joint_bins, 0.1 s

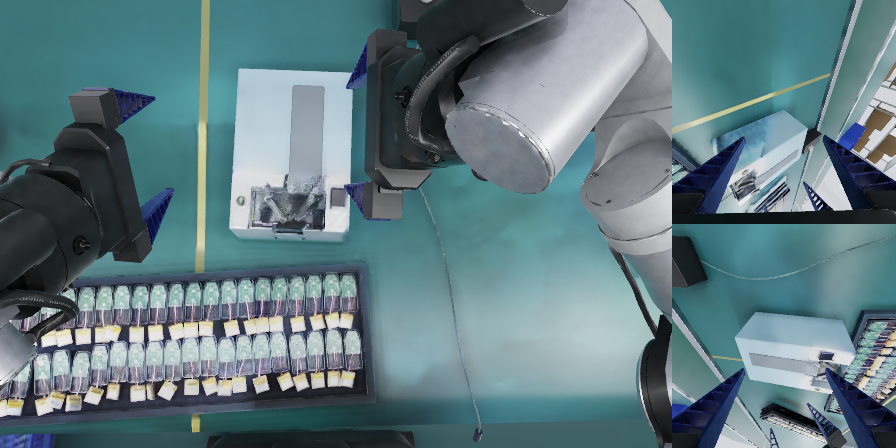R joints -62 -41 30 -93 -68 91 49, 458 -82 141, 19 28 -94, -98 3 -19, 100. L joints -33 47 -25 -127 36 79 -54, 448 122 130, 61 -23 -76, 78 5 62, 100. Camera 279 -46 699, 16 -3 -99, -1 -100 3

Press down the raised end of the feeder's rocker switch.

129 129 129 126 131 127 131 247 127 131 131 127 132 129 129 248
